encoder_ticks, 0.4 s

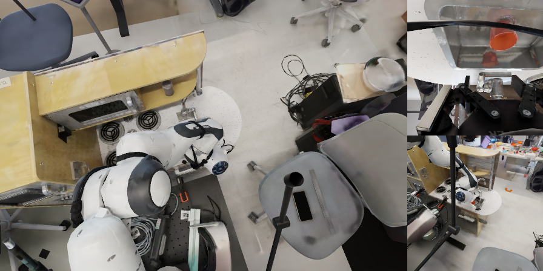R joints 1 65 -30 -106 138 131 -140, 592 -269 52, 71 6 -70, -9 100 1, 78. Camera 254 -196 1070, 28 -8 -96, -27 -96 0
2061,2783,1710,842,3623,3541,457,78

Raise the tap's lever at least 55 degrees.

2030,2833,1720,890,3663,3490,420,78
